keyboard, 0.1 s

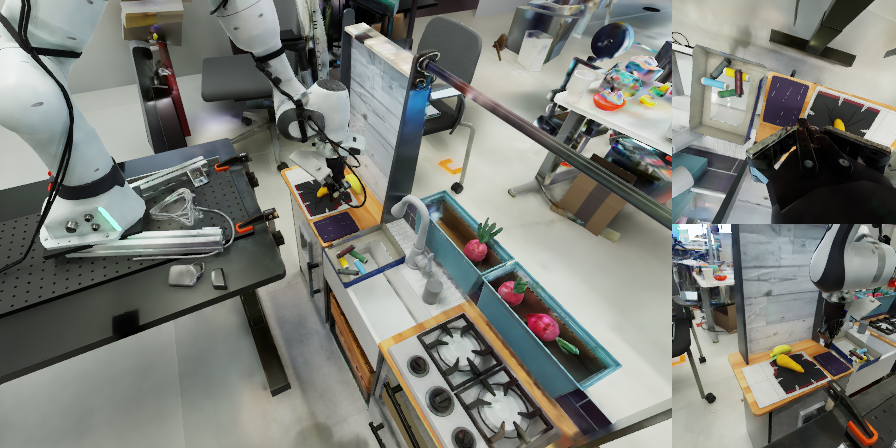R -10 719 763, 1 100 -4, -66 4 75, 0. Camera 811, 0 74 68, 100 0 0

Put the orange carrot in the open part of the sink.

> r10 w2
